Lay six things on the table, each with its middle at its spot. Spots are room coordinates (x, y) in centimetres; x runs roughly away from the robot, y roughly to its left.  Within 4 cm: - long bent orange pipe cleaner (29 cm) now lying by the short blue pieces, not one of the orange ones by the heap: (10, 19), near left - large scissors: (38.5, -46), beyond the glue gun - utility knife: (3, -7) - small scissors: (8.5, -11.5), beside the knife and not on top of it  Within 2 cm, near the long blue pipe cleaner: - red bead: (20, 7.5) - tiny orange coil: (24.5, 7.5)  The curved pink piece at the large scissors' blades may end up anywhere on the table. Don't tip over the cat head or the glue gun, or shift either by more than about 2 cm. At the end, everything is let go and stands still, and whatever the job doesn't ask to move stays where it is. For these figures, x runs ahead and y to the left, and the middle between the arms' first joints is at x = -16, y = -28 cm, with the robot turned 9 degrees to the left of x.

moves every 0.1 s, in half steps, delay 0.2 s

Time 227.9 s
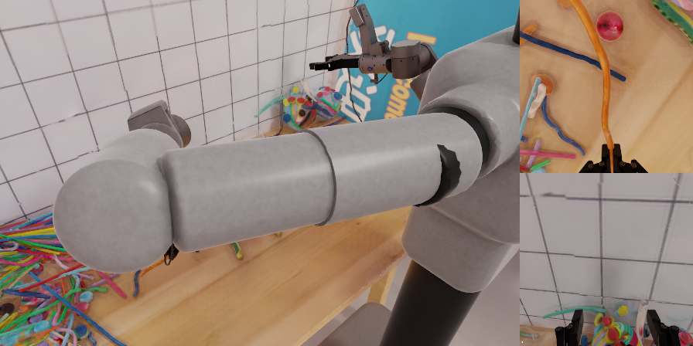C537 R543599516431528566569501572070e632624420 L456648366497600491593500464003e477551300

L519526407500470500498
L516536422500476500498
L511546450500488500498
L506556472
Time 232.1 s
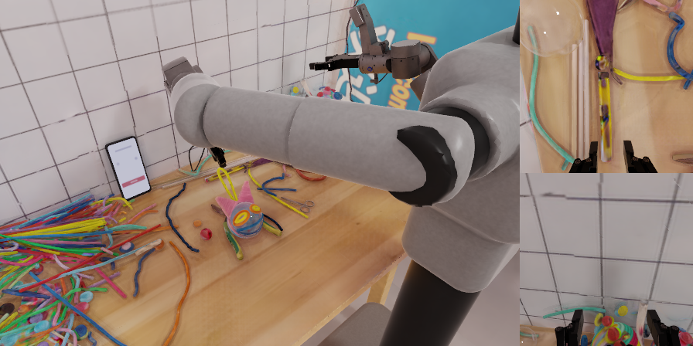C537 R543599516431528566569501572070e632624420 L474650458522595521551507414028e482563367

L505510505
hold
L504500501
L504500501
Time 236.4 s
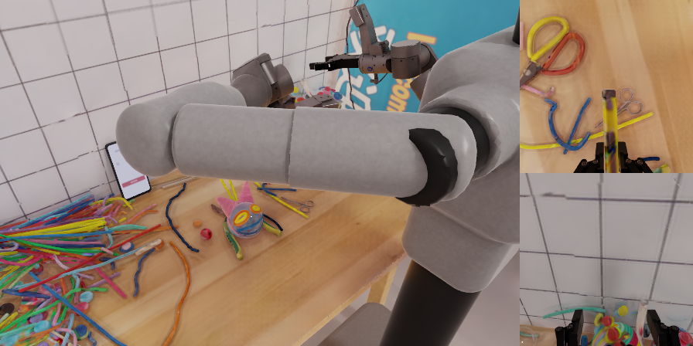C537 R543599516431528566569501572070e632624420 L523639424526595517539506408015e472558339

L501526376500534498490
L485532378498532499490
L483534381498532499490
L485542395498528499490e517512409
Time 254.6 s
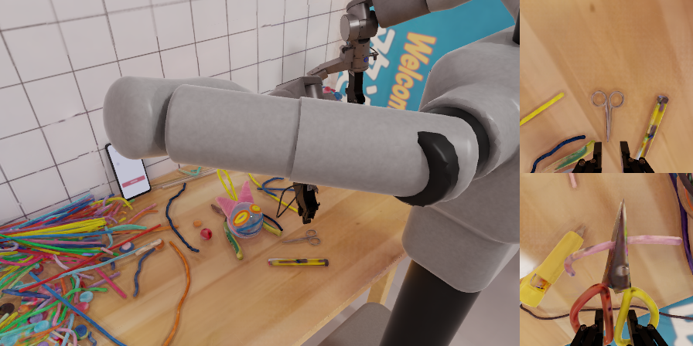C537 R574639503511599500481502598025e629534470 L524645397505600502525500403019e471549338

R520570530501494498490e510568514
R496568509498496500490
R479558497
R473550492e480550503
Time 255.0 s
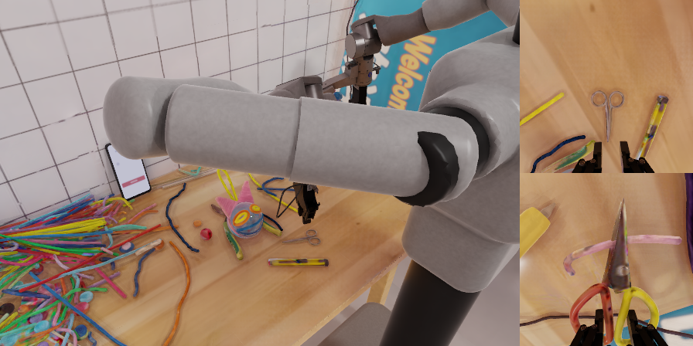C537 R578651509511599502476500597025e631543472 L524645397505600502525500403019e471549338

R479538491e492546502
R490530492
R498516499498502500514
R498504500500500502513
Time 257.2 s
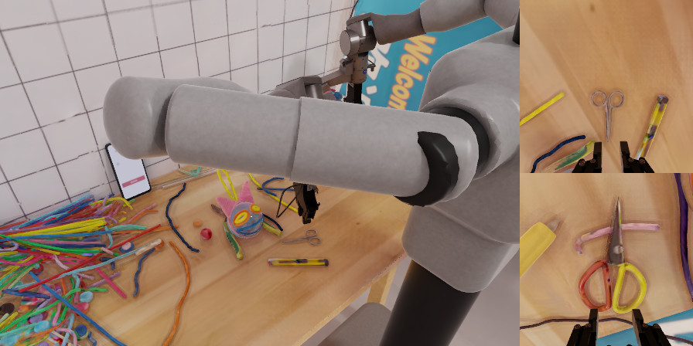C537 R574646509510599502476500597037e631546473 L524645397505600502525500403019e471549338

hold
hold
hold
hold
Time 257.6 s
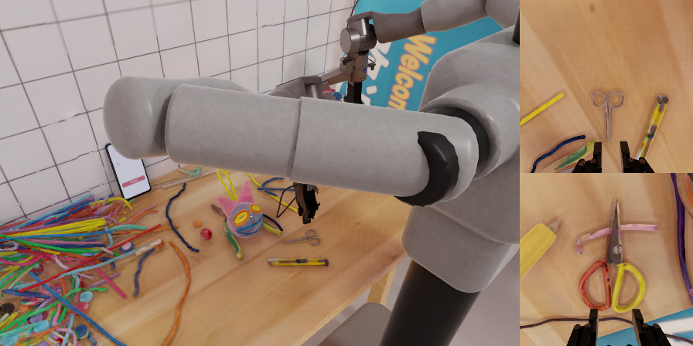C537 R574646508510599502476500597037e632546473 L524645397505600502525500403019e471549338

hold
hold
hold
hold
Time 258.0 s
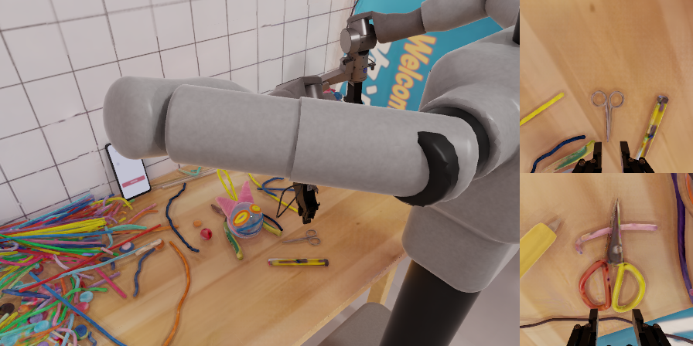C537 R574646508510599502476500597037e632546473 L524645397505600502525500403019e471549338

hold
hold
hold
hold
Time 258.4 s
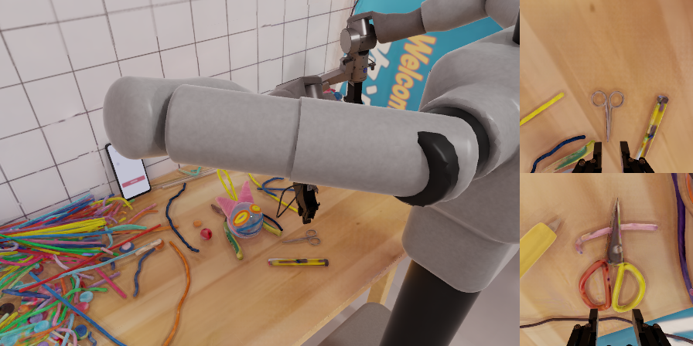C537 R574646508510599502476500597037e632546473 L524645397505600502525500403019e471549338

done
